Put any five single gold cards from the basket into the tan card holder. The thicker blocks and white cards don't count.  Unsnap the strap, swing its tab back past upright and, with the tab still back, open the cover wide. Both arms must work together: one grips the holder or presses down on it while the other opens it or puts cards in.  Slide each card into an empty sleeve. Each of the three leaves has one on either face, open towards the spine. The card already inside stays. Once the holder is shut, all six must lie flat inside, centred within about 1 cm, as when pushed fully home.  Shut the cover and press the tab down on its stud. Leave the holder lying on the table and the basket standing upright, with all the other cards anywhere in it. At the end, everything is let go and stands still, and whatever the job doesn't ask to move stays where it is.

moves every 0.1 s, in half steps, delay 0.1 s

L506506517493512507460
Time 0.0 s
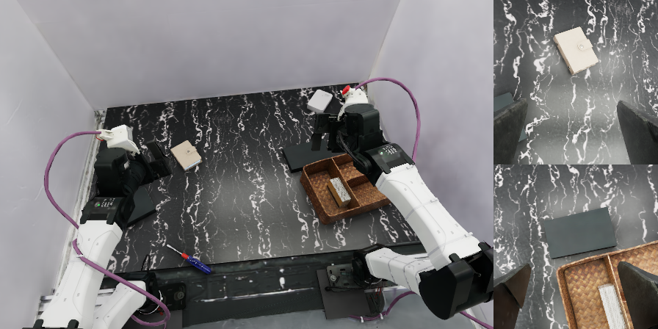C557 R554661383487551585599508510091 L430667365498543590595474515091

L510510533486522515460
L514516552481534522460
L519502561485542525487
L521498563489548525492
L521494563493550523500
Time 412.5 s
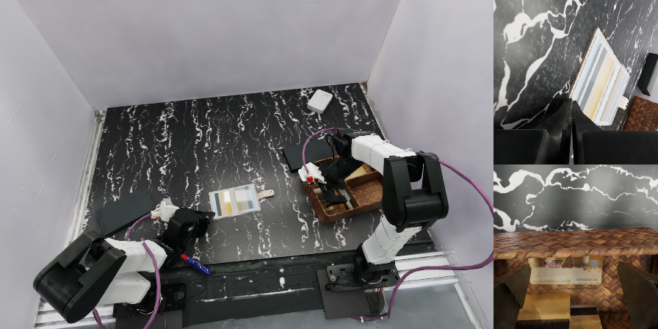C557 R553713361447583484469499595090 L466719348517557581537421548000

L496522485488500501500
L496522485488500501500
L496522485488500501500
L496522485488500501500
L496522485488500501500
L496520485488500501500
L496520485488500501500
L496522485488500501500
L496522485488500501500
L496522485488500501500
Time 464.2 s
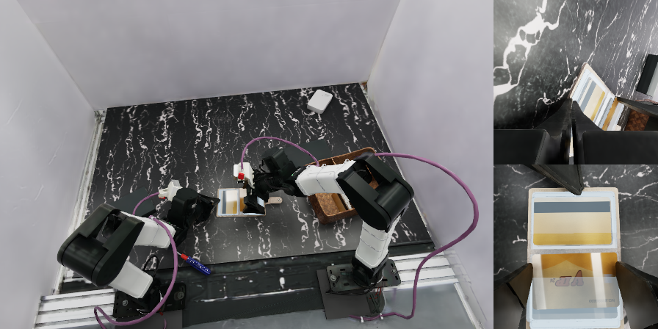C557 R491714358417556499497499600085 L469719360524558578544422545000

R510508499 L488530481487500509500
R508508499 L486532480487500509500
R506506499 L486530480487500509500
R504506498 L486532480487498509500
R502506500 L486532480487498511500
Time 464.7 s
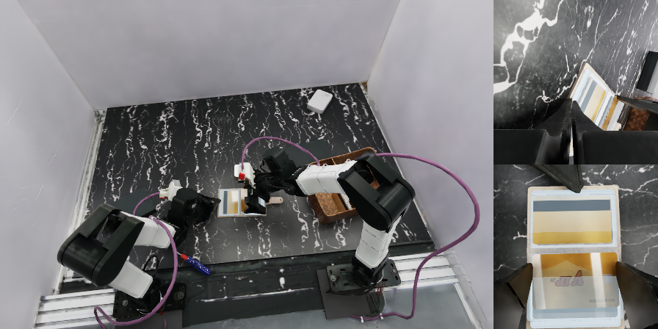C557 R492714358418557498497499600085 L470719360525558578544422544000

R502506500 L486532480487498511500
R502504500 L484530482487498511500
R502504500 L484530482487498509500
R502504500 L484530482487498509500
R502504500 L484530482487498511500
L486530482487498511500
L486530482487498511500
R498502500 L484532482487498511500
R496502500 L484530482487498511500
R496502500500502500514 L484530482487498511500
R496502500500502500506 L484530482487498511500
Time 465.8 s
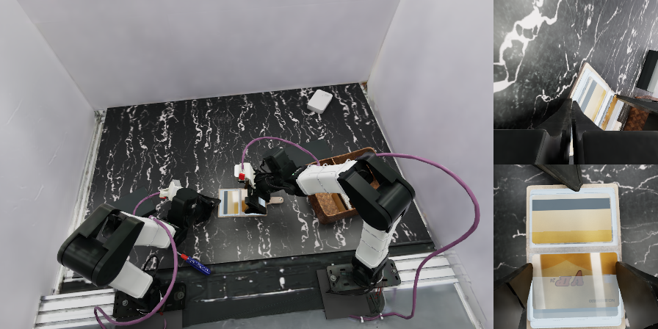C557 R493715358418558498498499600085 L470719360525558577544422544000

R496502500500502500505 L484530482487498511500
R492500499 L484530482487498511500
R492500499 L484530482487498511500
R492500499 L484530482487498511500
R494500499 L484530482487498511500
R494500501 L486530482487498511500
R496500502 L484530482487498511500
R496500502 L484530482487498511500
R496498502 L484530482487498511500
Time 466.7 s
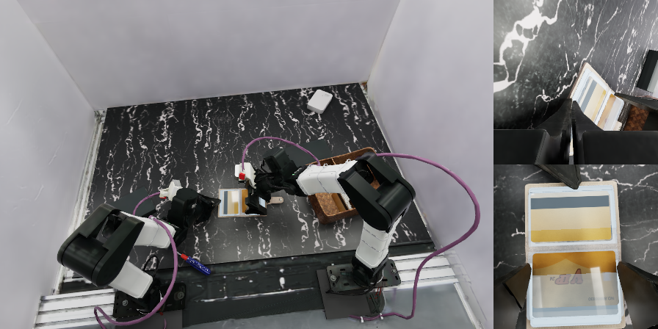C557 R493715358419558499499500600090 L470719360525558577544422544000

R496500502 L484530482487498511500
R496500500 L486530482487498511500
L484530482487498511500
L484530482487498511500
L484530482487498511500
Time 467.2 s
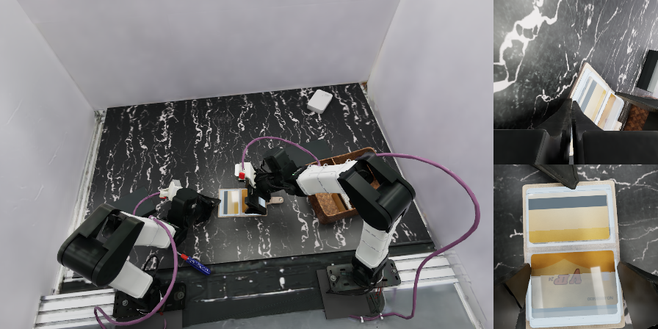C557 R493715358419558500500500600090 L470719360525558577544422544000

L484530482487498511500
L484530482487498511500
L484530482487498511500
R496484500 L486530482487498511500
R496470500 L486530482487498511500
R494454499 L484530482487498511500
R494440501 L484530482487498511500
R492446503492508495470 L484530482487498511500
R487454507487516489470 L484530482487498511500
R483462510484526484477 L484530482487498511500
R483466512482532482500 L484530482487498511500
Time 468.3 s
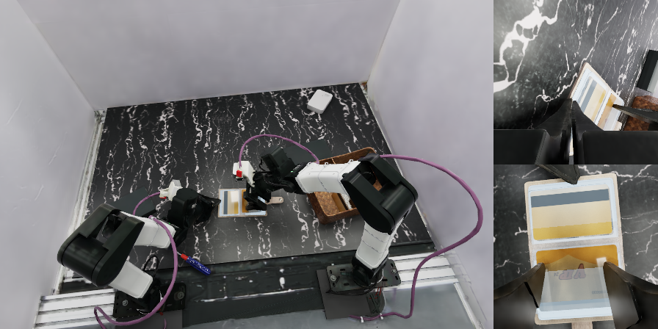C557 R493713358423564501504505600061 L470719360525558577544422544000

R489476513480538480500 L486530482487498511500
R493484513478540477500 L486530482487498511500
R495490511479542475500 L484530482487498511500
R495490510479544475500 L484530482487498511500
R497488510481546476500 L484530482487498511500
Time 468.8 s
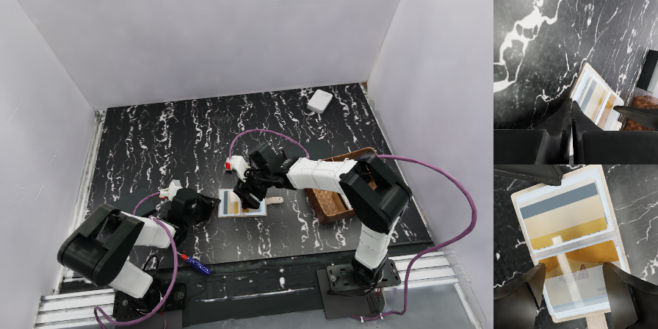C557 R492714358435576508526513596060 L470719360525558577544422544000

R497486510483546476500 L484530482487498511500
R499486510487548476500 L484530482487498511500
R501488508487548476500 L484530482487498511500
R503488506491550475500 L484530482487498511500
R505488507491550475500 L484530482487498511500
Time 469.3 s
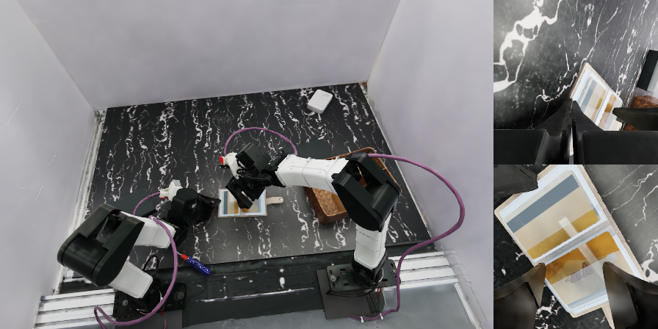C557 R492714359451586516552514584060 L470719360525558577544422544000

R508486505495552475500 L484530482487498511500
R510486505497552475500 L486530482487498511500
R511482505501552476500 L486530482487498511500
R509480507503552476500 L484530482487498511500
R509476509509554477500 L484530482487498511500
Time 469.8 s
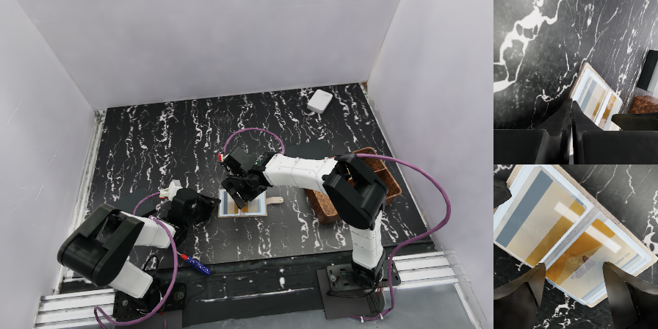C557 R494716358474593524576504564060 L470719360525558577544422544000

R507472511512554479500 L484530482487498511500
R509470513516554480500 L486530482487498511500
R510468515520552480500 L484530482487498511500
R510466517524552481500 L484530482487498511500
R512464517528552481500 L484530482487498511500
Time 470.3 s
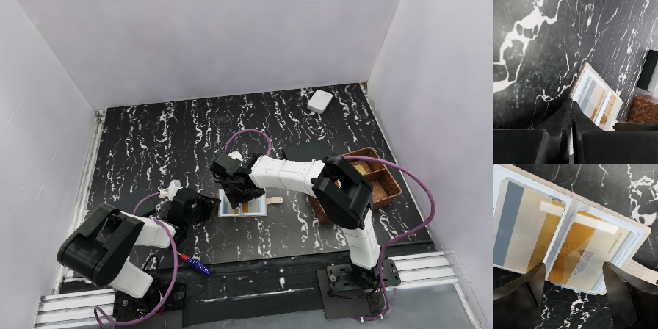C557 R494715358494594535590490543060 L470719360525558577544422544000

R512460517532550483500 L484530482487498511500
R514458518536548484500 L484530482487498511500
R514460518527536489500 L484530482489498511500
R512466517521524494500 L484530482487498511500
R510470517512516497500 L486530482487498511500
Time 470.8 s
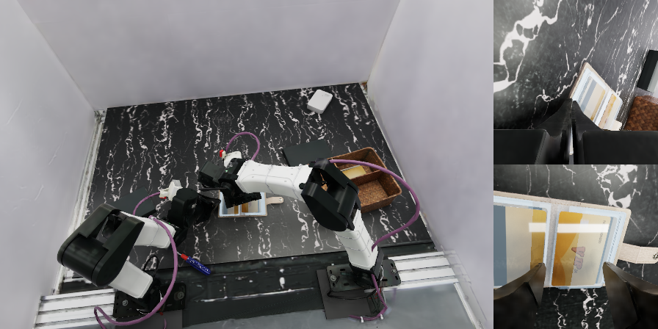C557 R495713359513587547595476519060 L470719360525558577544422544000

R506472517510510499500 L484530482487498511500
R502472514508506499500 L484530482487498511500
R500474514508504501500 L484530482487498511500
R499476512506504501500 L484530482487498511500
R501484508 L486530482489498511500
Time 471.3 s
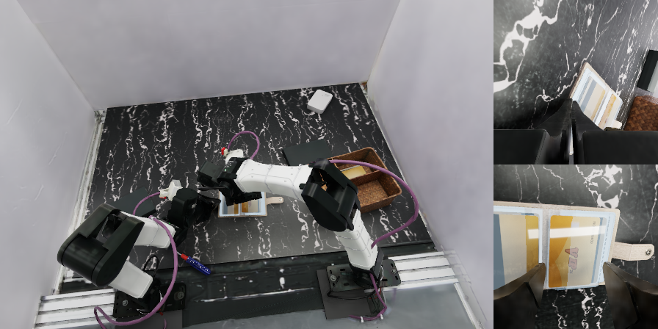C557 R496710360516585550596474513060 L470719360525558577544422544000

R501490506 L484530482489498511500
R502496504 L484530482487498511500
L484530482487498511500
L484530482487498511500
L486530482487498511500
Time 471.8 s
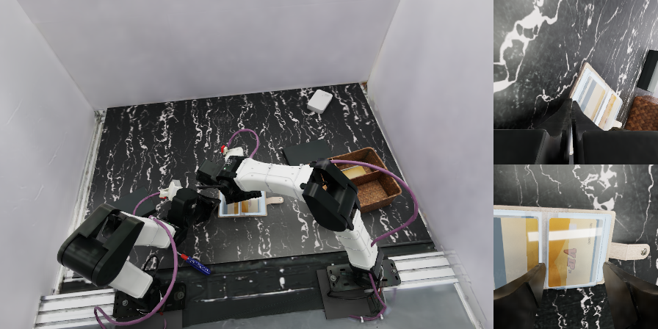C557 R496709361516584551596474513060 L470719360525558577544422544000

R500510502 L484530482487498511500
R500520502 L484530482487498511500
R500526504 L484530482487498511500
R500526502 L484530482487498511500
R502532502 L484530482487498511500
R504538500 L484530482487498511500
R506538501 L484530482487498511500
R506540501 L484530482487498511500
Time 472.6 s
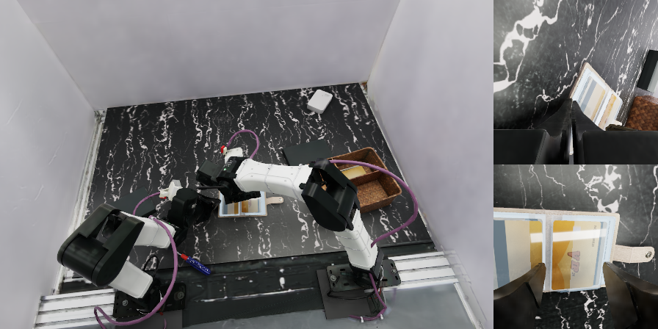C557 R495711361515584552596475512060 L470719360525558577544422544000

R506538503 L484530482489498511500
R506534503 L484530482489498511500
R506528503 L484530482487498511500
R506524501 L484530482487498511500
R506522501 L484530482487498511500
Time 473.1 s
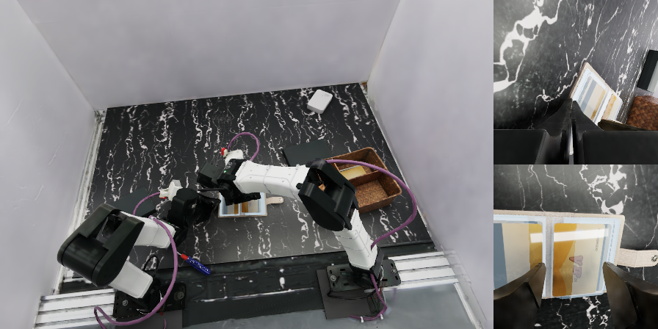C557 R495713361515584552596475512060 L470719360525558577544422544000

R506522501 L486530482487498511500
R506522501 L484530482489498511500
R506520499 L484530482487498511500
R504512498 L484530482487498511500
R500504500 L484530482487498511500
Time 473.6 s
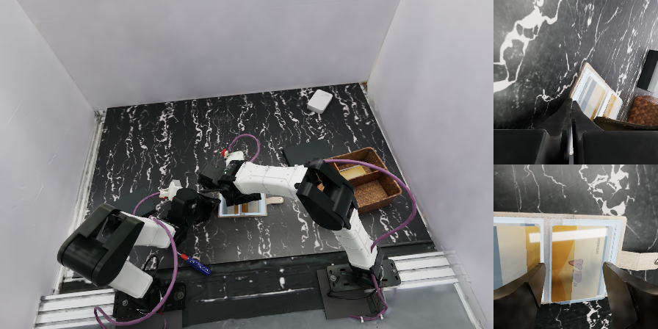C557 R496716361517584551596474512060 L470719360525558577544422544000

L486530482489498511500
L484530482489498511500
L484530482487498511500
L484530482487498511500
R504498498 L484530482487498511500
R508496499 L484530482487498511500
R510496499 L484530482487498511500
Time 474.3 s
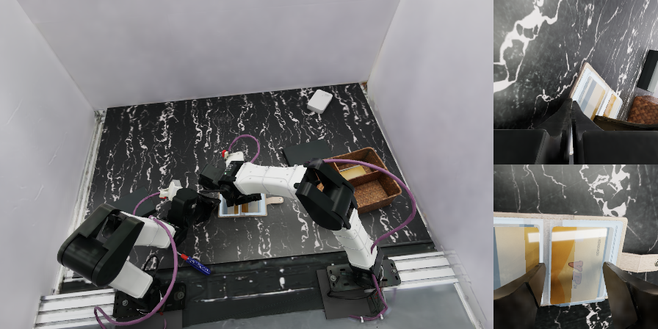C557 R496716361516584551596474513060 L470719360525558577544422544000

R512494499 L484530482487498511500
R510488499 L484530482487498511500
R514488500 L484530482487498511500
R518486500 L484530482487498511500
R520486500 L484530482489498511500
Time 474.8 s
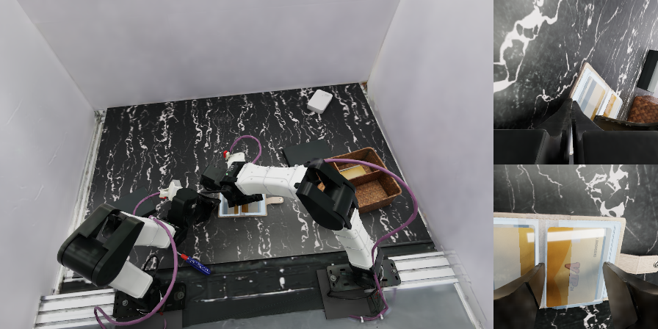C557 R497717361516584552596474513060 L470719360525558577544422544000

R520486500 L484530482489498511500
R518486498 L484530482487498511500
R514486498 L484530482487498511500
R514486498 L484530482487498511500
R514486498 L486530482487498511500
